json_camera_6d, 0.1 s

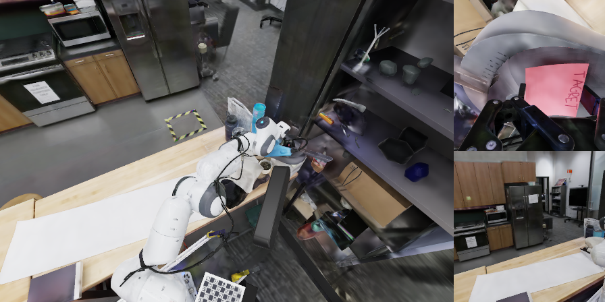R 342 -13 1139, 53 35 77, -84 7 54, 70. Camera 1116, 0 -57 -82
{"arm": {"position": [0.342, -0.013, 1.139], "rotation": [-0.135, 0.936, -0.326, -0.836, 0.069, 0.544], "gripper": 0.070}}

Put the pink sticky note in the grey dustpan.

{"arm": {"position": [0.346, -0.015, 1.143], "rotation": [-0.122, 0.944, -0.307, -0.830, 0.073, 0.553], "gripper": 0.060}}
